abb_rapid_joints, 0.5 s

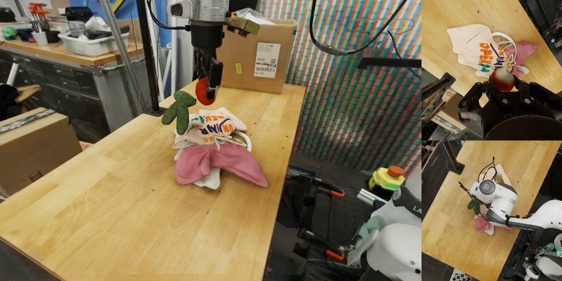R joints 9 2 0 -115 -1 118 -43, 560 90 195, 1 0 -100, -75 66 -1, 53. Camera 271 540 406, 42 -70 -57, -85 -53 2
MoveAbsJ [9.4,1.5,-0.1,-114.6,-1.2,118.2,-42.6], vmax, fine, tool0;
g_MoveTo 53.4;

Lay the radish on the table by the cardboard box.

MoveAbsJ [9.3,2.6,-0.1,-111.6,-0.6,115.9,-44.5], vmax, fine, tool0;
g_MoveTo 13.3;
